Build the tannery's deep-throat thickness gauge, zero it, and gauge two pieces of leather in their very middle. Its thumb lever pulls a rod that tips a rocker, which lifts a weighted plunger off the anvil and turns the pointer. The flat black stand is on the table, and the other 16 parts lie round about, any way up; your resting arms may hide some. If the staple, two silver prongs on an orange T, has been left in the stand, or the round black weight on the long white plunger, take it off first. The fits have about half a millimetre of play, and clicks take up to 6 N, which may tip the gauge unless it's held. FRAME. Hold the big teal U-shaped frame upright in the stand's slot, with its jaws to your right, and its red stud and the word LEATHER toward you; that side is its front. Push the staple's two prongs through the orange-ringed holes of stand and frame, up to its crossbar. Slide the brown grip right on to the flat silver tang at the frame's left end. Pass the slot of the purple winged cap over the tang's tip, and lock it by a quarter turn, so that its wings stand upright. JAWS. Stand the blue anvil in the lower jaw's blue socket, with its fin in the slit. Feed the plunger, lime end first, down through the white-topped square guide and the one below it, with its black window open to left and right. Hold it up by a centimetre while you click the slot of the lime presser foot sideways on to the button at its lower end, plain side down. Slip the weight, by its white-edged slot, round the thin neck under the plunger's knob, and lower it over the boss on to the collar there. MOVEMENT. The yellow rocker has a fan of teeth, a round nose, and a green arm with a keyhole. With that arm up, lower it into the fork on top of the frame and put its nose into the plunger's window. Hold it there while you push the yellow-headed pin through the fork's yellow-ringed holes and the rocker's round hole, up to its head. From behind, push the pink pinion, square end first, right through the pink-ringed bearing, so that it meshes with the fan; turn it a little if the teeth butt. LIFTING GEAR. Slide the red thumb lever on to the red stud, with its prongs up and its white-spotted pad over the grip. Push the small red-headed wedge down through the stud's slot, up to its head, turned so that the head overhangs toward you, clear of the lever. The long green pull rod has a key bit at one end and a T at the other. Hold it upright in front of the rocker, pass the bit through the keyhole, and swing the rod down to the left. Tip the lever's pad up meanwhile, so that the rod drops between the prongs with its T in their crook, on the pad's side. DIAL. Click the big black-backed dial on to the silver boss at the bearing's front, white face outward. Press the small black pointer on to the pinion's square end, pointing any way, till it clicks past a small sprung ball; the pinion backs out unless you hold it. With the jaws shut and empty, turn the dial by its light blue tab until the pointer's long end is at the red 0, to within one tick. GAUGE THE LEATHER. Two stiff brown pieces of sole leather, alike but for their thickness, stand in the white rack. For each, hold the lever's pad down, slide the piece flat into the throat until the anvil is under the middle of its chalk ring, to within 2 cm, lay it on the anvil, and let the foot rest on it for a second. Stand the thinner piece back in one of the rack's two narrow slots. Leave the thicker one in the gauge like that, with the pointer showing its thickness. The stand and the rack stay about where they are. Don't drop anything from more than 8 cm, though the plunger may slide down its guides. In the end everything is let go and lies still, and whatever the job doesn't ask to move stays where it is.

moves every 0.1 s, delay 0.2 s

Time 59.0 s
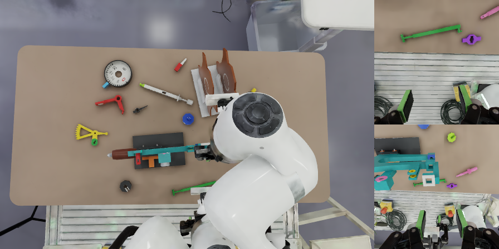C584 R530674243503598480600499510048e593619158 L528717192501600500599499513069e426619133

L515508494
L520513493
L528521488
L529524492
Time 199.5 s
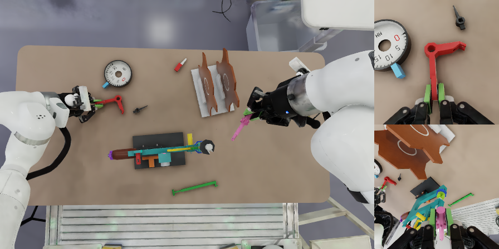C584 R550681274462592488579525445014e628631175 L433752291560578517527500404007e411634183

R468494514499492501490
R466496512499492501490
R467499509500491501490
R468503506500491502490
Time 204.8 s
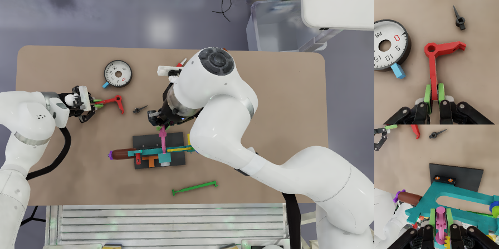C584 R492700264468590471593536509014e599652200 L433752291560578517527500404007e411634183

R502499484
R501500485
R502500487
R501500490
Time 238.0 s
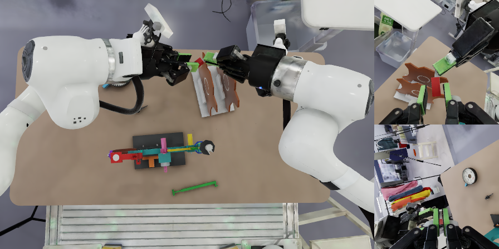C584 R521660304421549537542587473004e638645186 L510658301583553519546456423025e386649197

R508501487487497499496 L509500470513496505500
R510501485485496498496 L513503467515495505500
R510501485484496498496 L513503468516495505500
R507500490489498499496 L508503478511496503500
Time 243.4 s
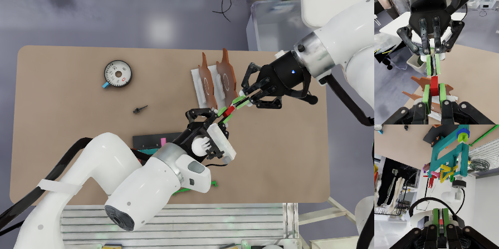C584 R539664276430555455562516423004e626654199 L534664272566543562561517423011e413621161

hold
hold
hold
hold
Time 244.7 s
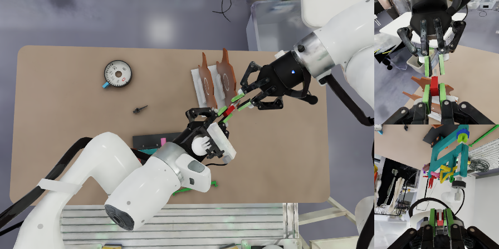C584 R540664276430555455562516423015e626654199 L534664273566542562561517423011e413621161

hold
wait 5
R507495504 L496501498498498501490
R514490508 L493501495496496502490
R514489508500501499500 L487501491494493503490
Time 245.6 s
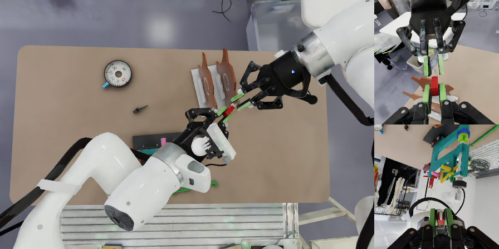C584 R540664277429555456561516423015e625655199 L534664272566543562562516423011e413621159

R508493506501502498500 L484501489492492504490
R502497502502504496500 L479503487490490505490
R503499501502507493500 L476502485489489505490
R502500499502511491500 L475501483488488505490
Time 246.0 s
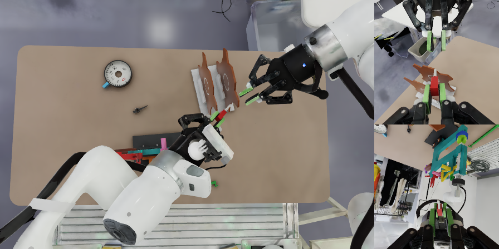C584 R544660280429557458559516421015e623654199 L527665268556554563570511429011e413618149

R502500500503513489500 L475502483488488505490
R502500499503514489500 L476503484488488505490
R502500499503514488500 L475503485488488504490
R501502500503514488500 L476504484487488504490
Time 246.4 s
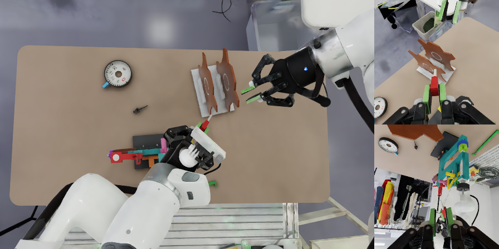C584 R545660281433569473546511412015e628645191 L516667261540568561581505442011e414616136

R502502500503514488500 L476504484487488504490
R502501500503514489500 L476505484487487504490
R503501500503513489500 L476505484488487503490
R502501500503511490500 L476507484488488503490
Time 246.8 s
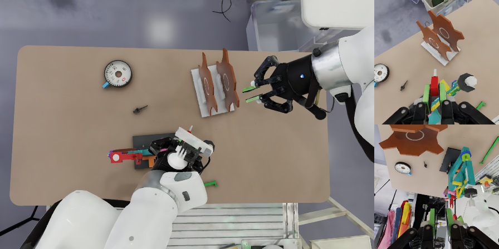C584 R546660281442581490528508404015e627635181 L506669254525581553591500458011e414616129

R501501501502509492500 L476508484487489503490
R501502501501507495500 L476508485486488502490
R502503501501505497500 L476508486487488502490
R502503500501502498500 L477510485487489503490
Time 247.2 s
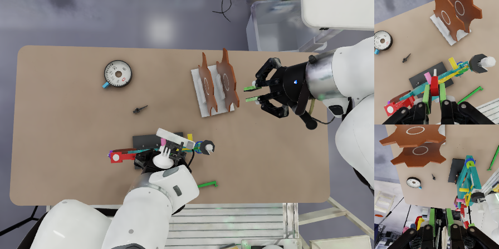C584 R546659282451587499517509402015e624629175 L497673248515590542596497473011e414616126

R501502499 L477512484486489503490
R500502499 L478511485486489502490
R501502499 L477511486486490502490
R501502499 L479511486487491502490
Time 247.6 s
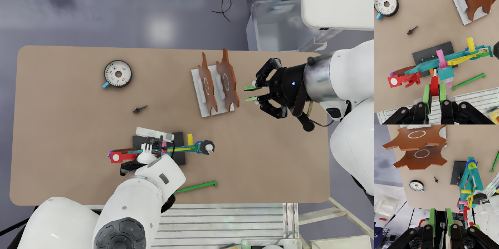C584 R546659282452588502514510401015e624628173 L486679240504597522600497493011e414616127

L483509488489492501490
L489506493492495501490
L491506496494496501490
L493507498495497501490
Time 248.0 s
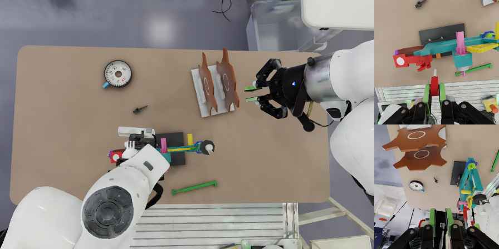C584 R546660282453588502514509401015e624628173 L478683235501600506600499504011e413616130

L493507499496498501490
L496505500497498500490
L498504502
L499504503
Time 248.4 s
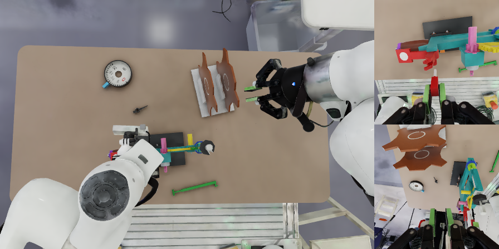C584 R546660282453588502514509401015e624628173 L476686234500600500600500508011e413616132

L499506504
L499506505
L499505505
L500502503
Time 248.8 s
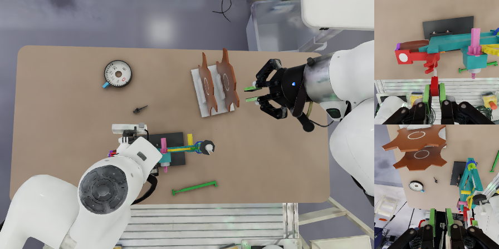C584 R546660282453588502514509401015e624628173 L476689235500600500600500508011e413616133

L500500502
hold
L499499502
hold
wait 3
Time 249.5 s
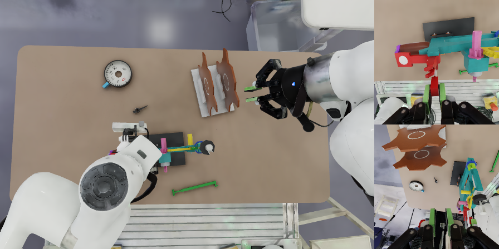C584 R546660282453588502514509401015e624628173 L475689235500600500600500508011e412616134

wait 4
L500502501501500501490
L500503504503500502490
L501504503
L501503501
hold
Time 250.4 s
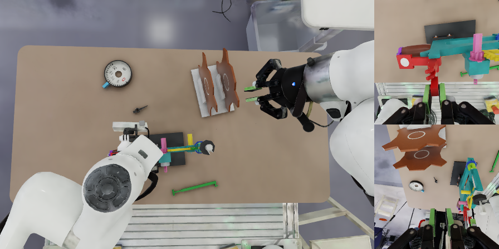C584 R546660282453588502514509401015e624628173 L475690236498600502600502508011e412616134

L500501501
hold
hold
hold
hold
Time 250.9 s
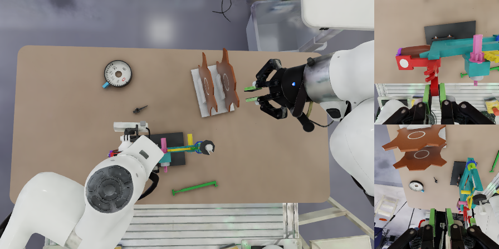C584 R546660282453588502514509401015e624628173 L475690237498600503600502508011e413616134

hold
L500502500
L500503500
L500504501
L500505501
L500503500
hold
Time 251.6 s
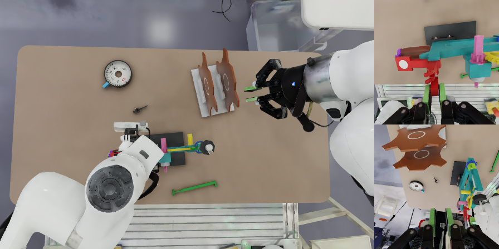C584 R546660282453588502514509401015e624628173 L475692237498600503600502508011e413616134

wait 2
L500505501
L500509501
L500510501
L500507501
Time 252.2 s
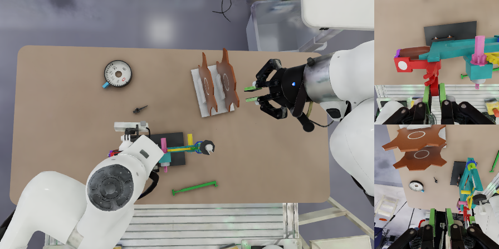C584 R546660282453588502514509401015e624628173 L475694237498600502600502508011e413616134

L500506501
L500508501
L500506501
L500505501
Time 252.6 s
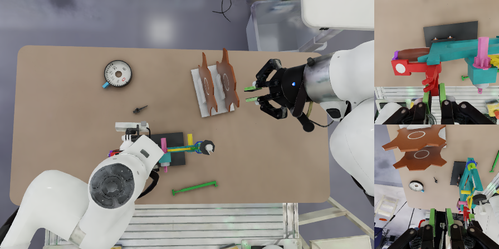C584 R546660282453588502514509401015e624628173 L475697237498600502600502508011e413616135

L500506501
L500505501
L500503501
L500502500
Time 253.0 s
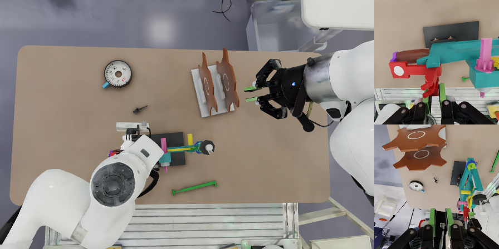C584 R546660282453588502514509401015e624628173 L475698237498600503600501508011e413616135

hold
L500502500
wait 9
L500502500500500500514
L500502500500500500511
L500502500500500500511
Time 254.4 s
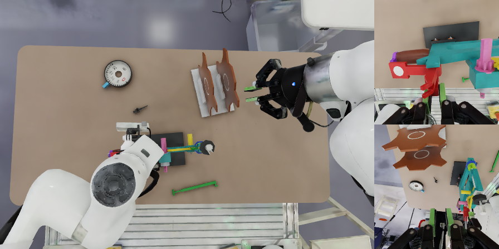C584 R546660282453588502514509401015e624628173 L475698237498600503600502508011e412616135

hold
L500497500
hold
hold
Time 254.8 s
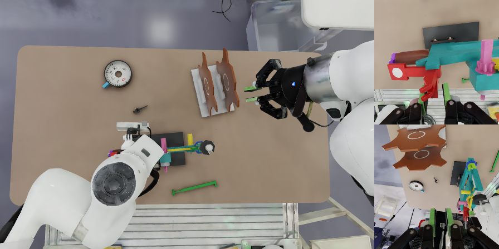C584 R546660282453588502514509401015e624628173 L475699237498600503600502508022e412616135

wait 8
L500491500
L501483500
L506471497500503499500
L510468494500507499500
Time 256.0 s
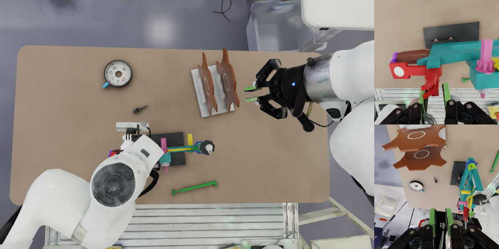C584 R546660282453588502514509401015e624628173 L475696237498600503600502508022e412616134

L520469488501512499500
L528471484502516498500
L533481482502516498500
L530488484502514498500
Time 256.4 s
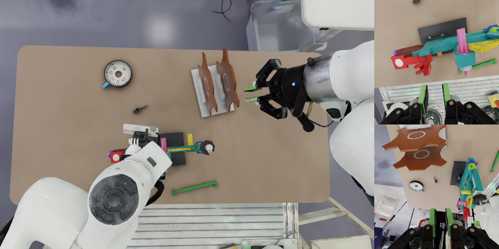C584 R546660282453588502514509401015e624628173 L481684234500600505600500494022e413616133

L524494488501511498500
L526496488501511498500
L529498486501512498500
L523500490501508499500
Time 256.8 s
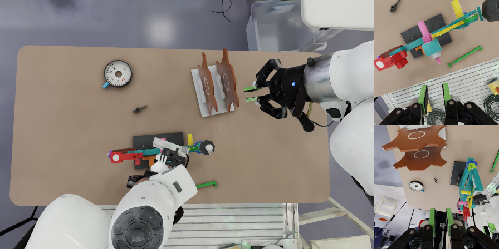C584 R546660282453588502514509401015e624628173 L493679228504600507597498474022e413616131

L518505492501508499500
L519509493501510499500
L525520489501512498500
L523527490502513498500
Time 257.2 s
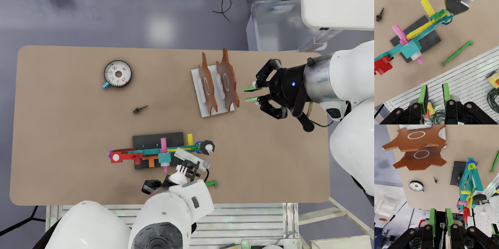C584 R546660282453588502514509401015e624628173 L503680222507599508591497458022e414616132

L512520496502508499500
L511521496502508499500
L512524495502512498500
L513529494501511498500
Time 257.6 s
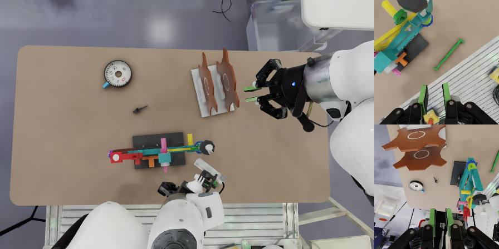C584 R546660282453588502514509401015e624628173 L510689219510599509583497444022e414616133

L511531496501511498500
L510529497502513498500
L509529496502511498500
L508531497502511498500
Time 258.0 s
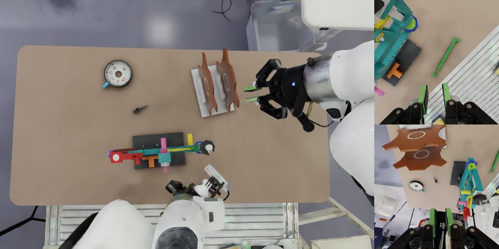C584 R546660282453588502514509401015e624628173 L514701217514599509571496430022e414616135

L509530498502513498500
L508530498501511498500
L508530498501511498500
L508530498502513498500
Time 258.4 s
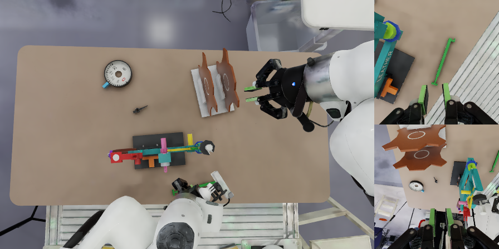C584 R546660282453588502514509401015e624628173 L517715215518598508558496419022e415617140

L508529497502511498500
L507531498502511498500
L507527498502511499500
L507527497501510499500
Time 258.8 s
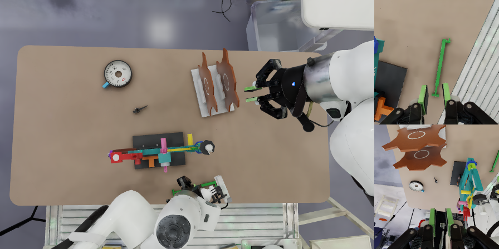C584 R546660282453588502514509401015e624628173 L519727214522597508543498410022e416618147

L505515499501506499500
L504510500501504499500
L503510499501505499500
L504514498501505499500
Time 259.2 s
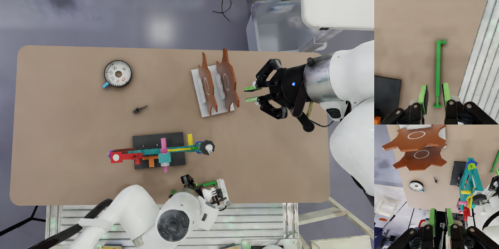C584 R546660282453588502514509401015e624628173 L521734213523597507534498406022e417619153

L503513500500504499500
L503508501501503499500
L503504500
L503505499500502500500
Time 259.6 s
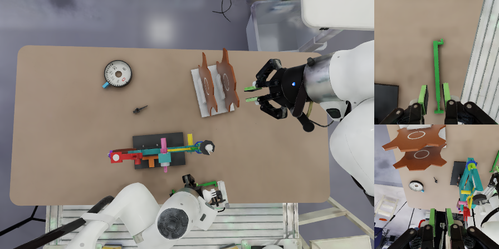C584 R546660282453588502514509401015e624628173 L522739213525597506527499404022e417621157

L503506499500502500500
L503507500500503499500
L503507501
L502504500
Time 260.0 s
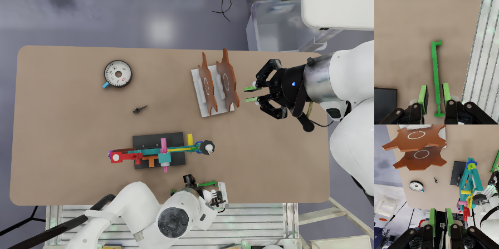C584 R546660282453588502514509401015e624628173 L522741213525597506524499403022e417621158

L502501500
hold
hold
hold
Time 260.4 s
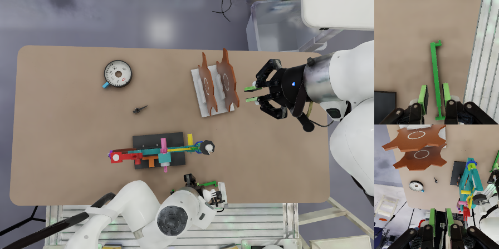C584 R546660282453588502514509401015e624628173 L523742213526596505523499403022e418622161

hold
L503509501
L505516501501501500500
L505516501
L504511502
L503507502
L504509500
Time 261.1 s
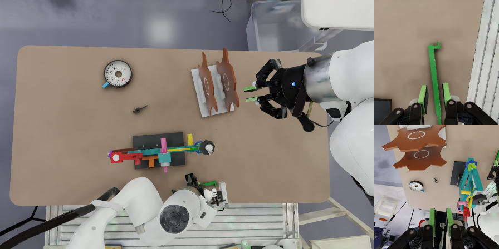C584 R546660282453588502514509401015e624628173 L524748213526596506522500403022e419624165

L504510501
L502505502
L502504501
L502505500
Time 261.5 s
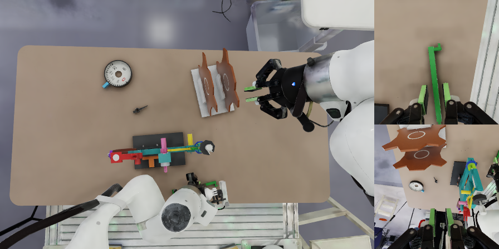C584 R546660282453588502514509401015e624628173 L525751213526596506522500403022e420626167

L503508501
L503506501
L502503501
hold
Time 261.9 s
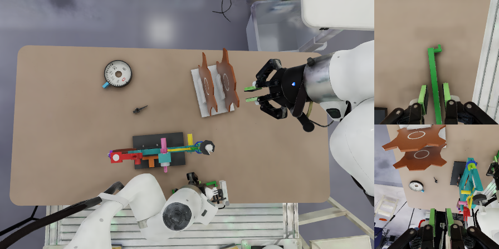C584 R546660282453588502514509401015e624628173 L526753213526596506522500403022e421627168

L500500500500500500477
L500500500500500500477
L500500500500500500480
L500500500500500500489
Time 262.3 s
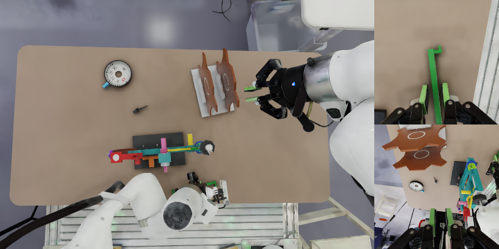C584 R546660282453588502514509401015e624628173 L526753213526596506522500403011e421627169

L500500500500500500492
L500500500500500500492
L500500500500500500492
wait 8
R497500499500500503509 L500491500
R494500498500499506509 L500482500
R492501496501498510506 L498470500
